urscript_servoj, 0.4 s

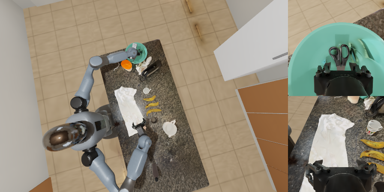R joints -124 -36 86 109 58 -21 -50, 385 -66 181, -9 54 -83, 99 15 0, 99. L joints 155 32 -104 -48 -150 26 -54, 583 688 44, 20 39 -90, 86 -50 -3, 58. Camera 476 8 1329, 3 12 -99, 96 -29 0
servoj([-2.1623, -0.6357, 1.5055, 1.9072, 1.0076, -0.3592, -0.8689]) # right
rq_move(9) # right
servoj([2.6986, 0.5625, -1.8173, -0.8297, -2.6186, 0.4504, -0.9392]) # left
rq_move(113) # left

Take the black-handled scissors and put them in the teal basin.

rq_move(7) # right
servoj([2.6687, 0.5484, -1.8222, -0.8516, -2.6216, 0.4610, -0.9659]) # left
rq_move(111) # left
